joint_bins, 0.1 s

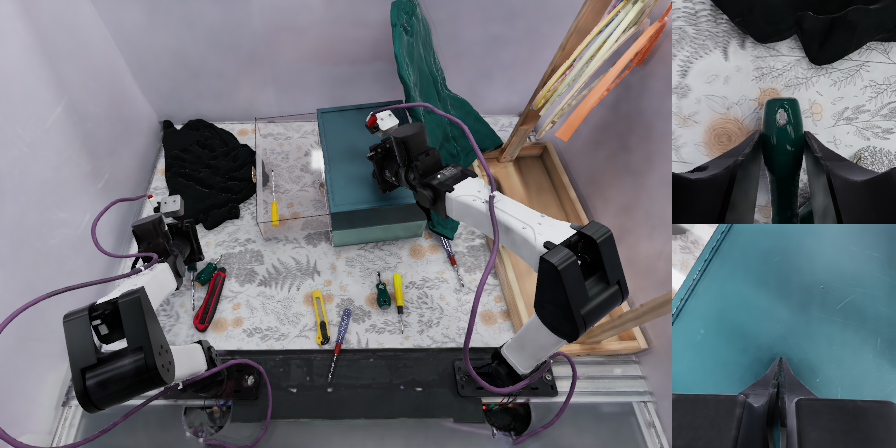R joints 32 95 73 -9 0 0, 412 -52 183, 73 44 -52, 53 -85 2, 0. L joints 21 76 26 9 8 6, 307 401 39, 75 13 -65, 19 -98 1, 30. Camera -129 21 853, 52 2 -85, -1 -100 -3

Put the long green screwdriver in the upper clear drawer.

128 128 128 128 128 128 0 129 129 129 128 129 128 0
